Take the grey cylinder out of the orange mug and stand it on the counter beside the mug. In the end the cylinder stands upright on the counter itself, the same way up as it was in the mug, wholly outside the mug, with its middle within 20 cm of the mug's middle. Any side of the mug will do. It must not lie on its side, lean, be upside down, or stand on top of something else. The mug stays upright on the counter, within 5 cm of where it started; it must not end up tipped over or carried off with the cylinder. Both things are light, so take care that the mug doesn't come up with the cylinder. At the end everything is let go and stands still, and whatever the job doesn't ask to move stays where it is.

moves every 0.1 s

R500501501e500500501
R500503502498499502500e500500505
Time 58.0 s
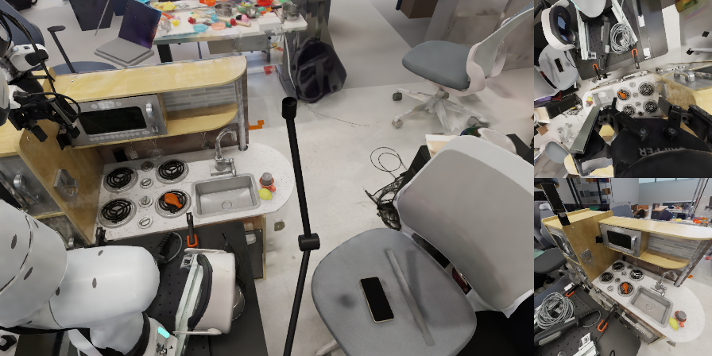C548 R379636399519598494402519508087e421538301

R499507506496499505500e501500511
R499512510494498508500e501500519
R498518515491497512500e501501528
R497522522490496515500e501502537
R496526528489496518500e501504545
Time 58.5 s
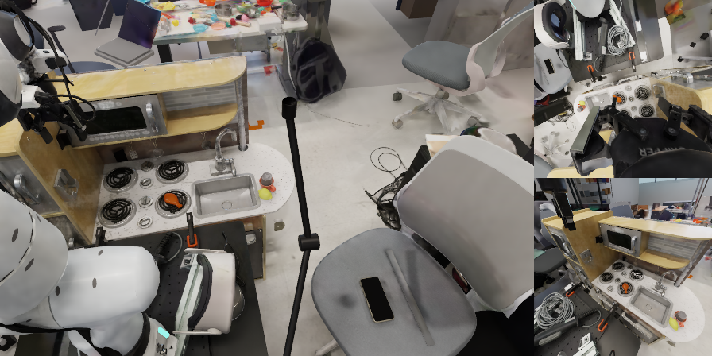C548 R380641402509599486401510504087e422539307

R498530534489496520500e501506552
R500534539490496522500e500509557
R504539544491497523500e500512561
R510544548493498523500e499516563
R517548553496498523500e499520565
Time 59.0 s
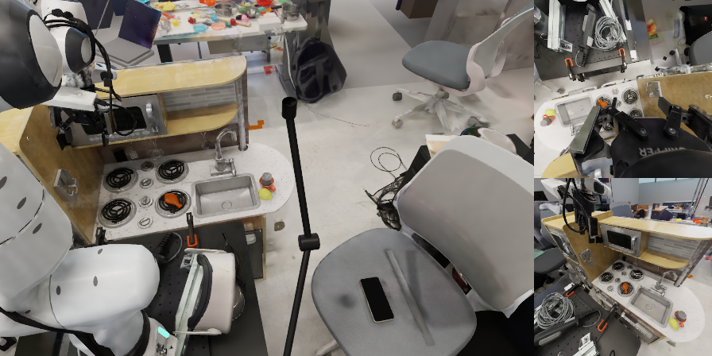C548 R384654413483595475402482502087e423542324

R526553557499499522500e500525566
R536557559502500520500e500529566
R546561560505501518500e500533565
R556564559508502515500e500537563
R566567557510502511500e499541561
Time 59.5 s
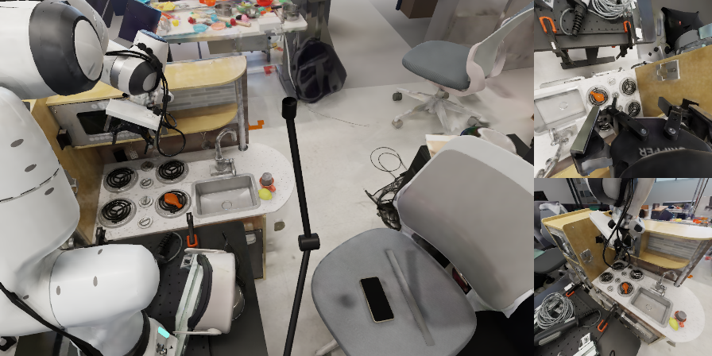C548 R401676431459589478409459503087e424551345

R575569553513502507500e499544558
R582569549514501502500e498546554
R589567545516500498500e497548551
R595563540516498494500e496550547
R599558534517496491500e496550542
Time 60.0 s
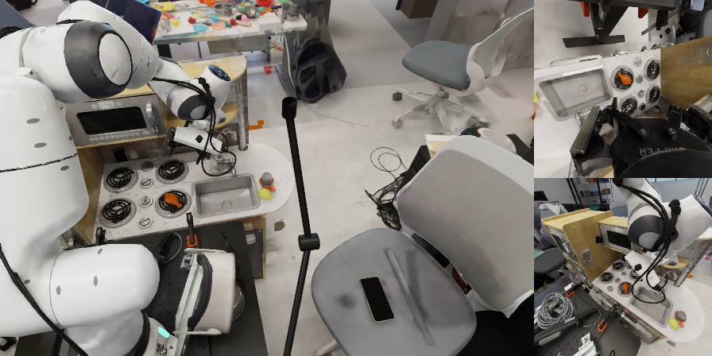C548 R435700444456590495410456498087e425566363

R601552529516495488500e496550538
R601546524516494485500e496550534
R599539520514493483500e495548530
R594531517513491481500e495547526
R588524515511490481500e495544523
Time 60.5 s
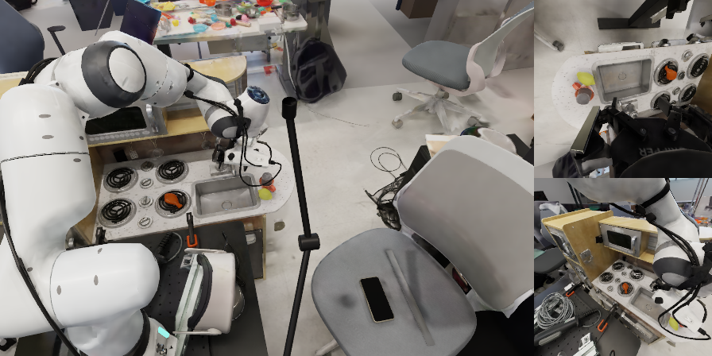C548 R473715449472595510405473486087e425581373

R580518513510490481500e495541519
R572513512508490482500e495538517
R562509510507491484500e495534514
R552506510506492486500e495530511
R540504509504493488500e496524509
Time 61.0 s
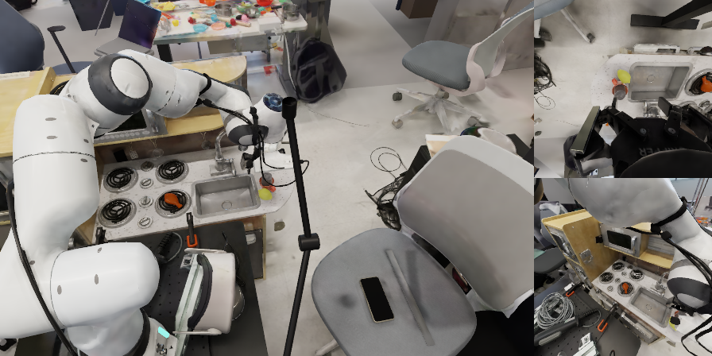C548 R497718450488598516404492475087e425591378

R528503509503495491500e496518506
R517502508502497493500e496513504
R510501508502498495500
R507500507502498496500
R506499507502499497500
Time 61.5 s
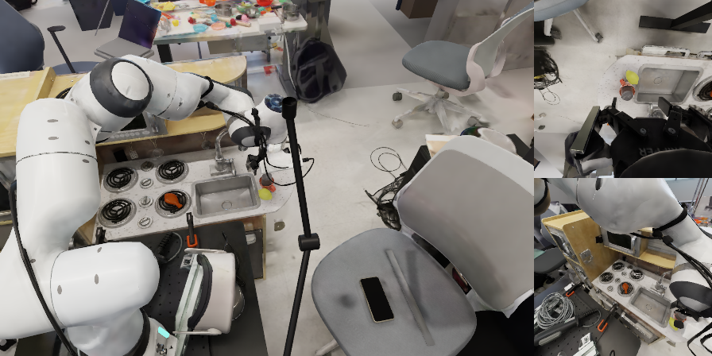C548 R501719450492598517404497472087e425594379

R506499506502499497500
R506499506502499497500
R505500504
R503501503
R502501501
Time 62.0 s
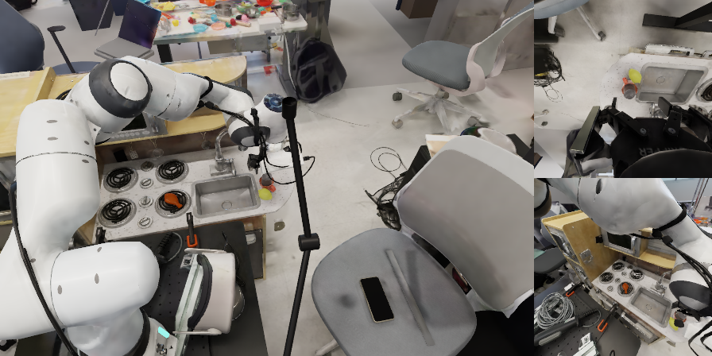C548 R502719452494598519404500471087e424595379

hold
hold
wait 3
R498503507
R497507514
R496518524
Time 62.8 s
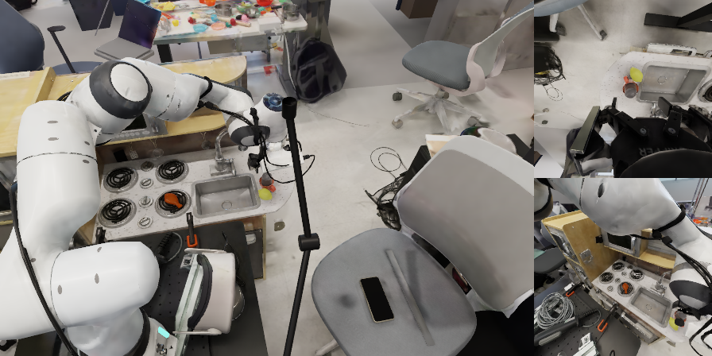C548 R502719454495598519405501470087e424597380

R496529530
R497527524
R500536518
R503541514499503501500
R504542511500503501500
